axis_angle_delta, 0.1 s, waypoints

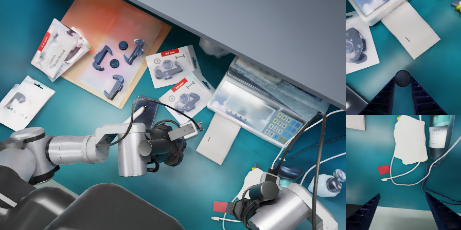R 235 -251 139, 0 0 -100, 16 -99 0, 89. L 329 13 62, 40 -30 -87, -60 -80 0, 30. Camera 166 -53 1092, 22 12 -97, 50 -87 0

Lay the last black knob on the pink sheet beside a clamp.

right position: 0.0 -0.1 0.1; rotation: 0.41 0.62 -0.67 0.7; gripper: 9.0
left position: 0.5 1.7 0.7; rotation: 0.32 0.08 -0.94 1.4; gripper: 0.0
